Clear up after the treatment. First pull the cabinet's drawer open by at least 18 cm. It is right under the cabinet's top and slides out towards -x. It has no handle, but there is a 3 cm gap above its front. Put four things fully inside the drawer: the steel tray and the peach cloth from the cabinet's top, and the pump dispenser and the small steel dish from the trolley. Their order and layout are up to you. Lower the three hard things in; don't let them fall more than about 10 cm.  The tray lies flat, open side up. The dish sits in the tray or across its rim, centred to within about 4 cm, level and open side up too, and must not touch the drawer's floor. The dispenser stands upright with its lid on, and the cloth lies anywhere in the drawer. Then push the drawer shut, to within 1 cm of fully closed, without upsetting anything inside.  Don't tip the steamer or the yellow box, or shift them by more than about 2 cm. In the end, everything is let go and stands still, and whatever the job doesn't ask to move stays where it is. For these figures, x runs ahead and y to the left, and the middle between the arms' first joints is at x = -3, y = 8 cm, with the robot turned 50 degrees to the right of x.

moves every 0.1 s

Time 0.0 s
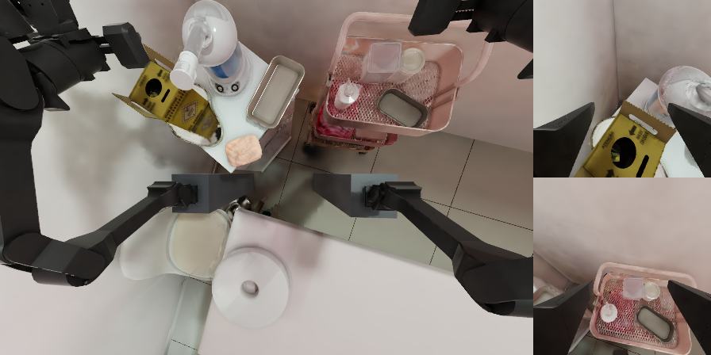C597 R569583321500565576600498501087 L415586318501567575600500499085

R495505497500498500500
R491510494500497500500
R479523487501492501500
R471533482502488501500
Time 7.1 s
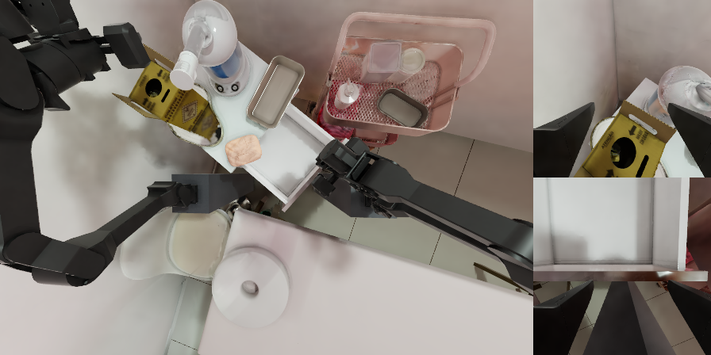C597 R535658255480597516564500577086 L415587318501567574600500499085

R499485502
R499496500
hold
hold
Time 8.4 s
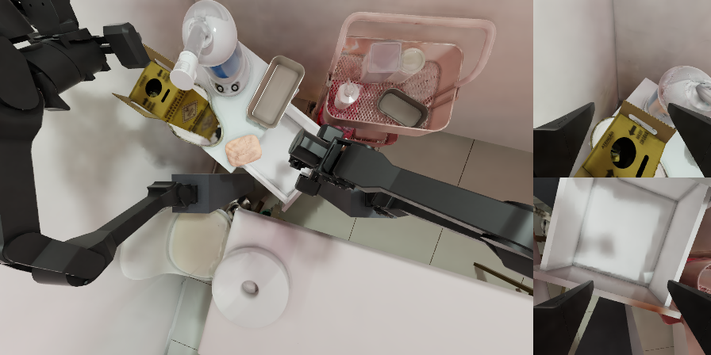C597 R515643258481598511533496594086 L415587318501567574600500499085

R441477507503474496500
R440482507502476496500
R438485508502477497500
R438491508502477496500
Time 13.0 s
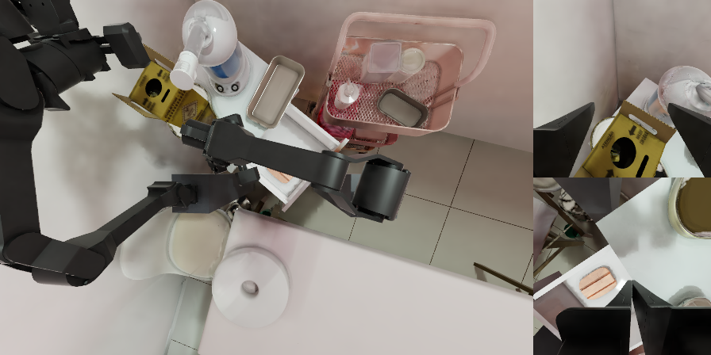C597 R467641263489599503469494595000 L415587318501567574600500499085

hold
hold
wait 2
R499496502500500501540
R498493502501500502540
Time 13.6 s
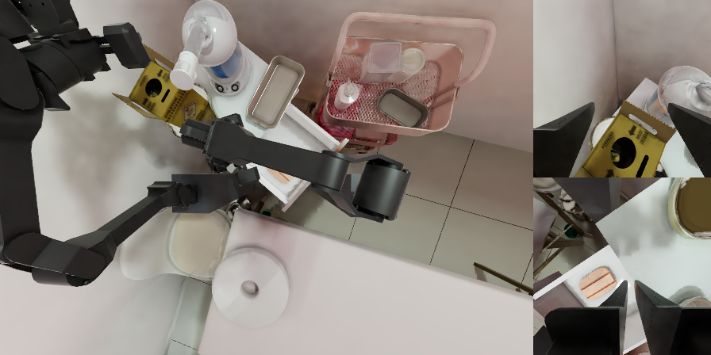C597 R467640264489599504470493595019 L415587318501567574600500499085

R498491503501500503540
R499491504501500503540
R500495502500500502538
R500498501500500500526
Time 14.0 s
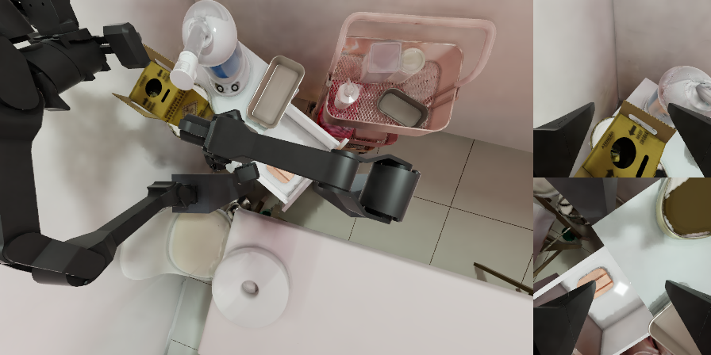C597 R466637265486599505470491595084 L415587318501567574600500499085

R500501500500500500505
hold
hold
hold
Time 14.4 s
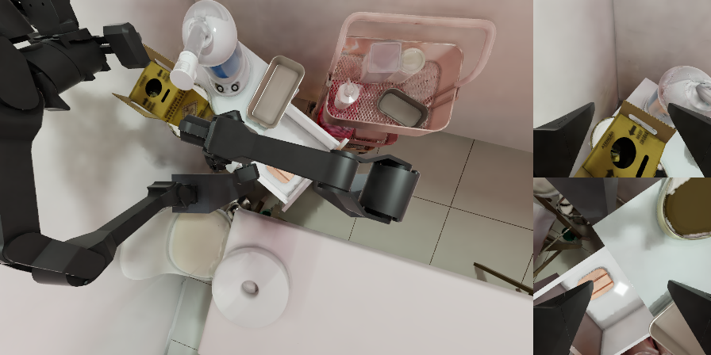C597 R466637265486599505470491595086 L415587318501567574600500499085

hold
R505502504500503500465
R511503507500505500465
R524509517499511500480
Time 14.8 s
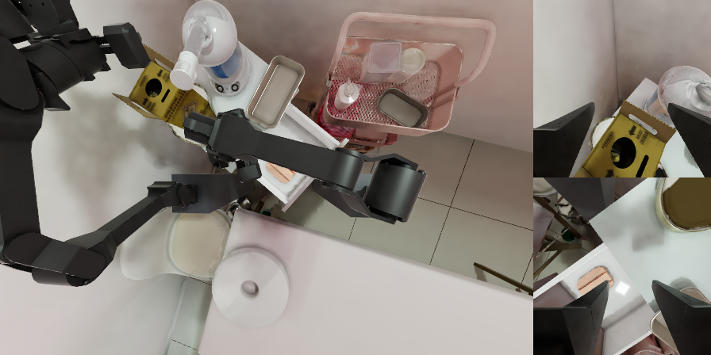C597 R469638267486599505475491596049 L415587318501567574600500499085

R533512523498516501500
R545516531498522501500
R552516535498525501500
R556514535498526501500
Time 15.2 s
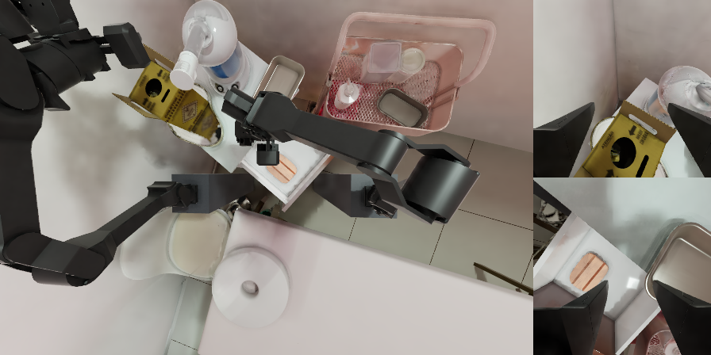C597 R488643279487599507505493600052 L415587318501567574600500499085

R558511534498527501500
R558506532499527501500
R560504532499527501500
R561503531499527501500
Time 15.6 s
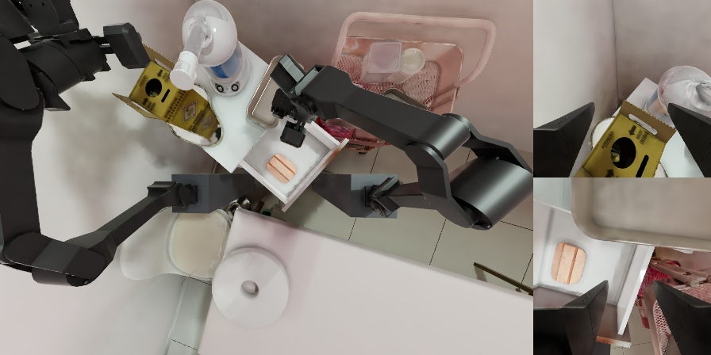C597 R512645292489599511542495591052 L415587318501567574600500499085

R561502531498527501500
R560503532498529502500
R559504534499530502500
R556509536499533502500
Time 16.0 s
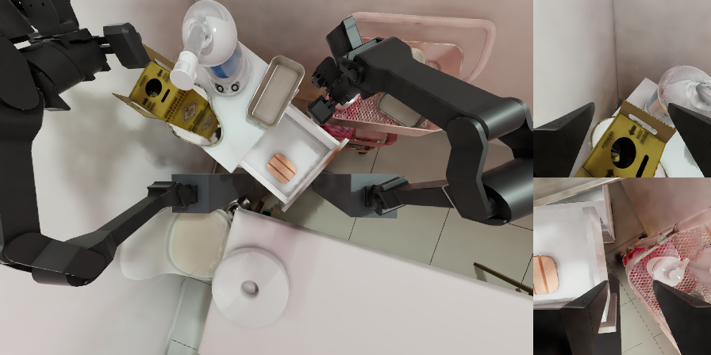C597 R536646305491599513575498566052 L415587318501567574600500499085

R551512538499534502500
R542513534499531502500
R533512530500527502500
R521509520500518501500
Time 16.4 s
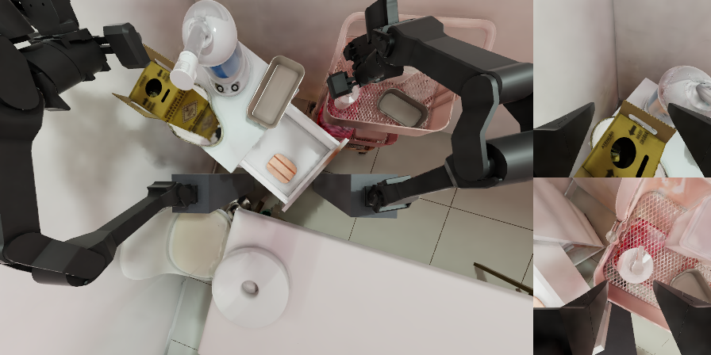C597 R551651317495599515595501531052 L415587318501567574600500499085

R513506514500512501500
R505503506500505500500
R502501502
hold
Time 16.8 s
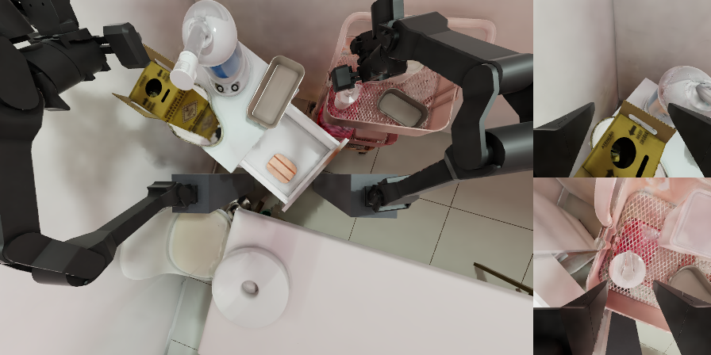C597 R553653320496599515597501524052 L415587318501567574600500499085

hold
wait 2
R501509500500501500500
R501518499499503500500
R502528500500504500500
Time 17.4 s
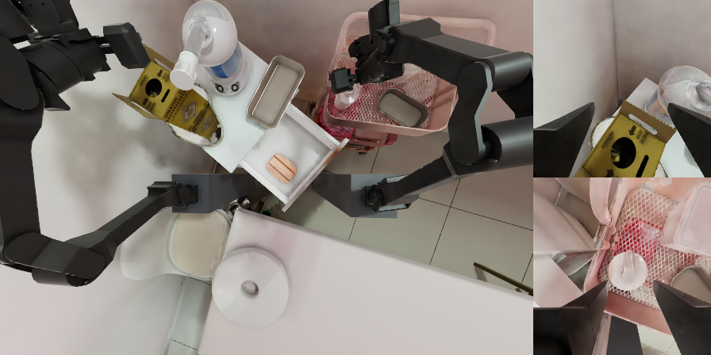C597 R554657319496599515598501522052 L415587318501567574600500499085

R502536500500504500500
R501533499
R500525500
R500512501500500500460
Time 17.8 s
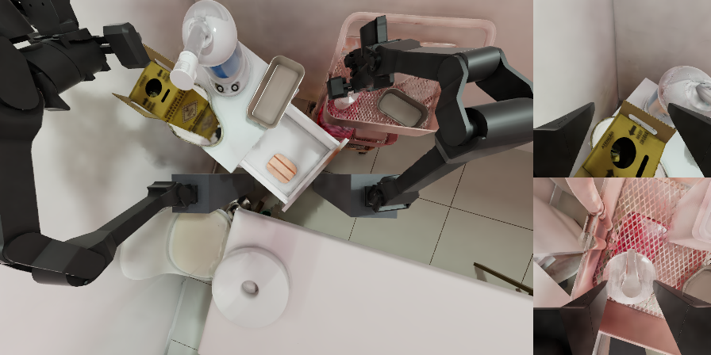C597 R554669319496599515598501519044 L415587318501567574600500499085

R500504501500500500460
R500500500500500500463
R500499501501500500482
R500500499500500500484
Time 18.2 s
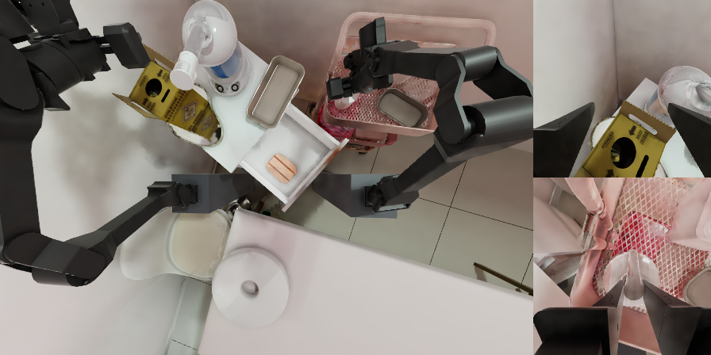C597 R554669319496599515598501519017 L415587318501567574600500499085

R501500500500500500484
R500500501500500500484
R500492500
R500485499
R500469500
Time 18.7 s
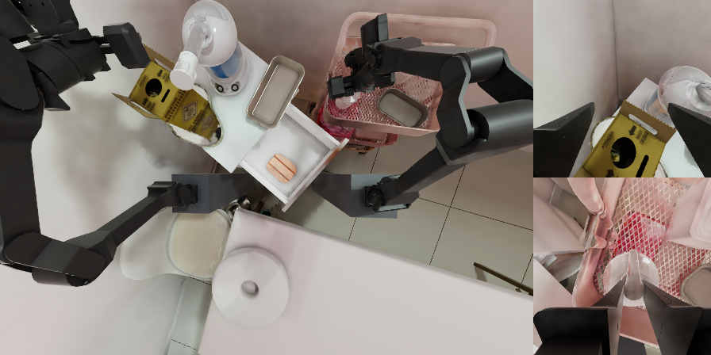C597 R554665319496599514598501519017 L415587318501567574600500499085

R500456501
R500448500
R499446500
R499459500
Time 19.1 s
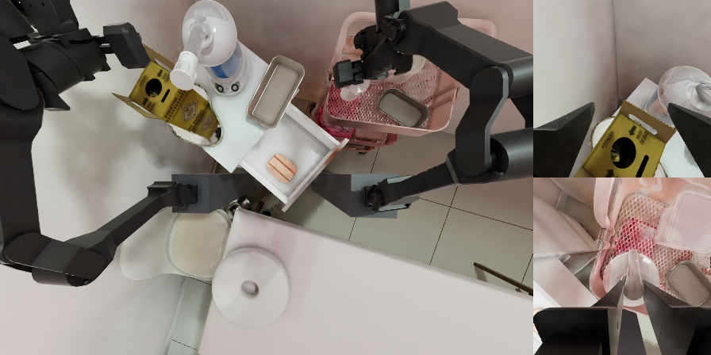C597 R554646319496599515598501519017 L415587318501567574600500499085

R500473500
R500489500
R500495501
hold
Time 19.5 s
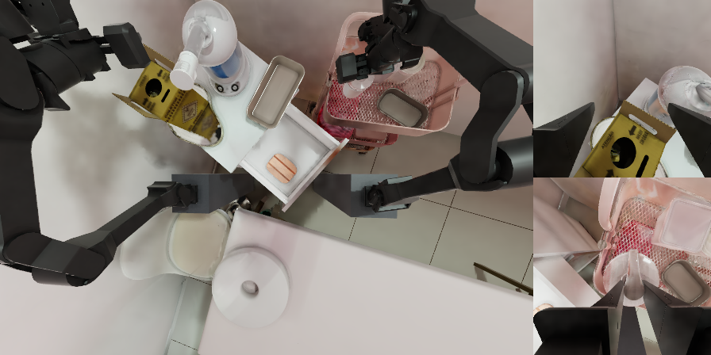C597 R554641319496599515598501519017 L415587318501567574600500499085

hold
R497496495501498500490
R494493489500496500490
R487487475500490500490
R481481465500486500490
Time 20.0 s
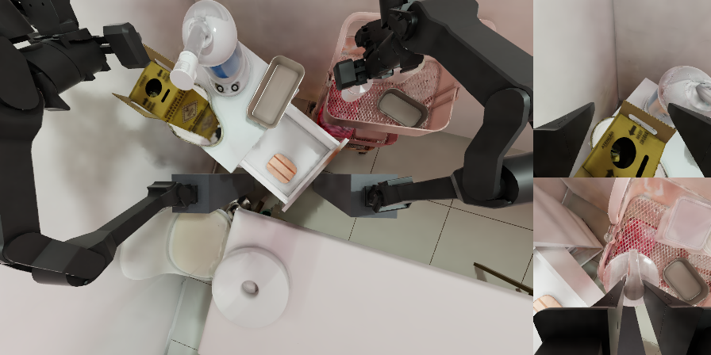C597 R551637313496599515596500527017 L415587318501567574600500499085

R474482453500481500490
R469485446500478500490
R468492441500477500490
R468497440500476500490
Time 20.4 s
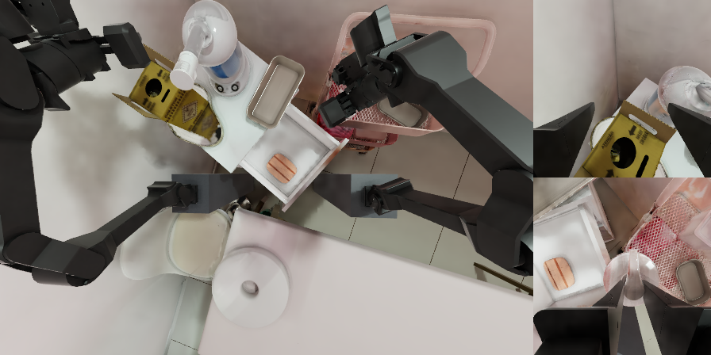C597 R539632291491599513584500555017 L415587318501567574600500499085

R470502442499477500490
R471503445500478500490
R477518458500483501490
R483532470500488501490
